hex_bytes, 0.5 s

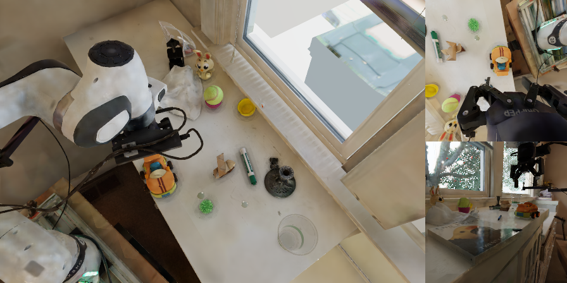R -161 676 324, -2 100 -1, -94 -2 -34, 88. Camera 811, 1 89 46, 100 -1 0

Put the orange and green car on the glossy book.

89A7CB8EC8038007F700A
